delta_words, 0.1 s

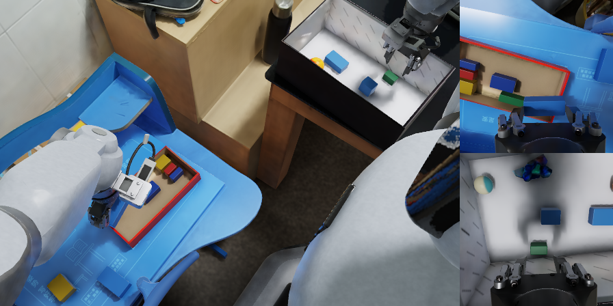R 396 857 608, 12 99 12, -69 0 73, 46. L -243 883 265, -12 99 3, -40 -2 -92, 66. Camera 912, 0 91 41, 100 0 0

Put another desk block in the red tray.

R tipaway 0 open 1 L right 7 down 2 away 4 cw 6 tipright 1 close 7
